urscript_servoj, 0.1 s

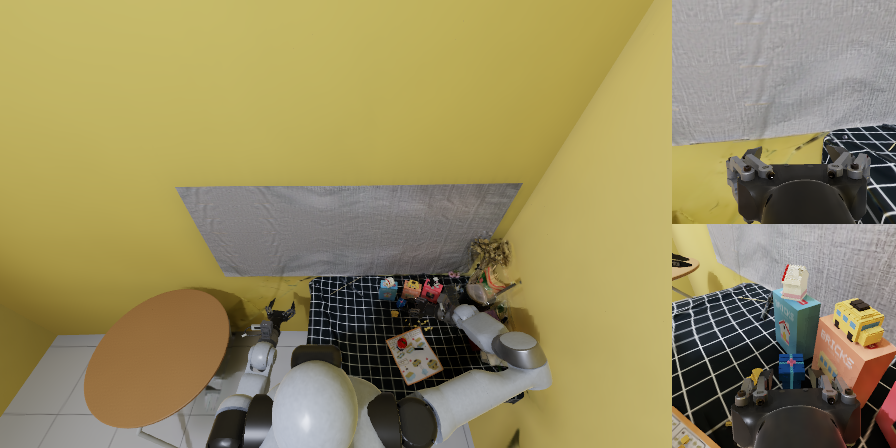R joints -145 -21 68 76 79 21 -41, 520 -352 39, 52 66 -55, 79 -62 0, 51. L joints 76 -75 -29 -115 -14 25 -2, 536 207 77, 95 -13 -30, -14 -99 0, 90. Camera -112 -43 1232, 70 0 -71, -2 -100 -2
servoj([-2.5373, -0.3628, 1.1814, 1.3288, 1.3852, 0.3618, -0.7231]) # right
rq_move(111) # right
servoj([1.3351, -1.3142, -0.4977, -2.0073, -0.2377, 0.4442, -0.0381]) # left
rq_move(0) # left

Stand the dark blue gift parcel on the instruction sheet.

servoj([-2.5469, -0.3755, 1.1843, 1.3213, 1.3929, 0.3652, -0.7187]) # right
rq_move(225) # right
